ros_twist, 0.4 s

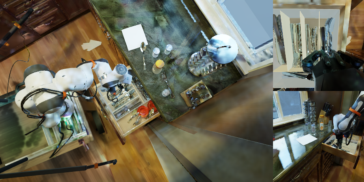R 426 23 -109, -22 -4 -97, -18 98 0, 24. Camera 498 -214 1247, 4 10 -99, 93 -37 0

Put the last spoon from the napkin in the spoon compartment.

twist: {linear: {x: 0.008, y: 0.002, z: 0.050}, angular: {x: 0.00, y: 0.00, z: 0.00}}
gripper: {position: 0.024}
